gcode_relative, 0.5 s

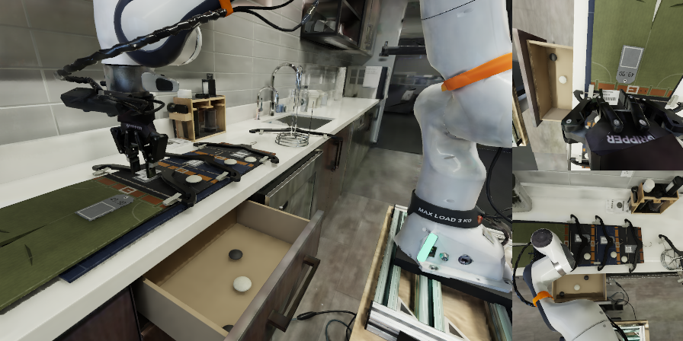R 568 358 307, 2 1 -100, 99 17 2, 42. Camera 80 649 523, 50 -78 -37, -83 -55 3

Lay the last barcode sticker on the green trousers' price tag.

G91 G1 X23.4 Y38.3 Z6.7 A-0.2 B0.1 C-2.8 S32.0
